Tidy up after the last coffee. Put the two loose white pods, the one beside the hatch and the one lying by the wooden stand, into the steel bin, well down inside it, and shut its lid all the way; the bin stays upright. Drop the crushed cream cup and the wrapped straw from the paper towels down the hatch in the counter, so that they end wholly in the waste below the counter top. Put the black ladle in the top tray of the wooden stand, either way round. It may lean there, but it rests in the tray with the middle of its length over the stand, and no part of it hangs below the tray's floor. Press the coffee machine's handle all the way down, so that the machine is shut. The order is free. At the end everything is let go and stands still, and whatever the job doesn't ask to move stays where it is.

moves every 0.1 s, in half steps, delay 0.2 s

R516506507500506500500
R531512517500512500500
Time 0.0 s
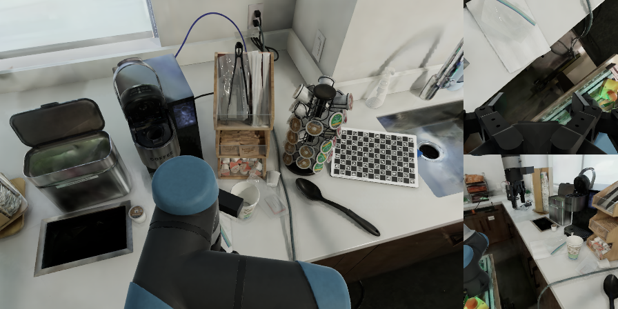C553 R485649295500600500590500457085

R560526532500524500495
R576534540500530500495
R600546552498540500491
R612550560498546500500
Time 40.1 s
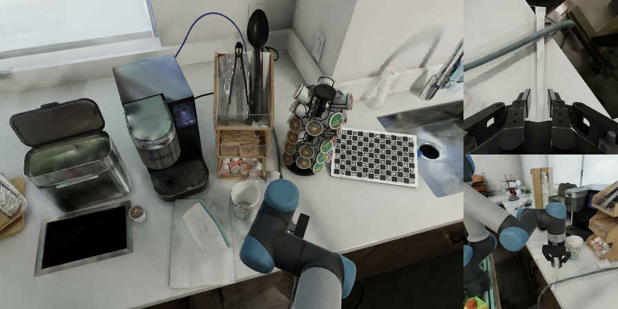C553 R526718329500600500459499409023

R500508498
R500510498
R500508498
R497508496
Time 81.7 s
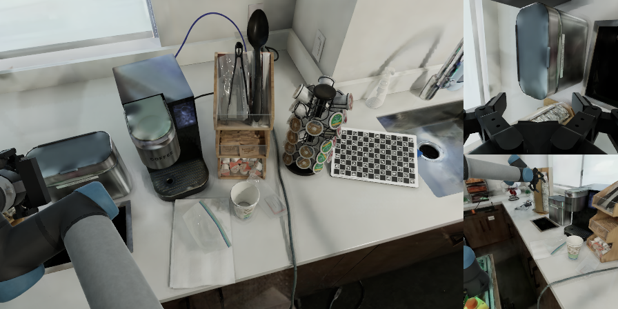C553 R381646344476571566524571433085

done
